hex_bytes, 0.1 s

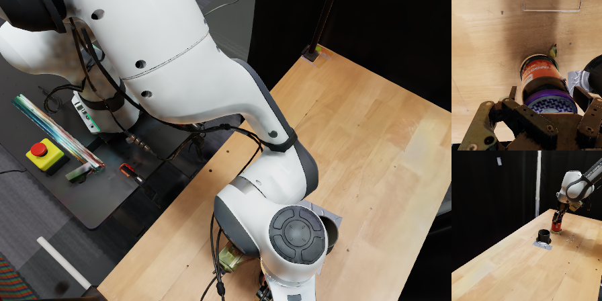R 123 698 33, 10 99 -11, 67 1 74, 88. Camera 785, 0 90 45, 100 0 0

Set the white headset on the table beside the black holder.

800800800800800800000
